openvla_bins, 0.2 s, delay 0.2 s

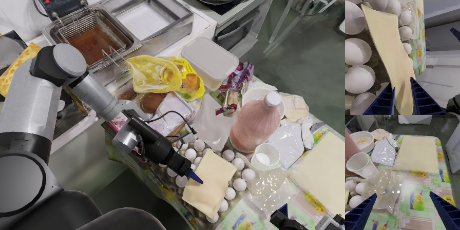R 361 285 588, 50 -27 82, 78 55 -29, 103. L 89 218 720, 78 57 26, 32 -1 -95, 29. Camera 821, 0 -48 -88

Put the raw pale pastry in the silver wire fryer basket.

128 128 128 128 128 128 255 130 127 128 126 129 127 60
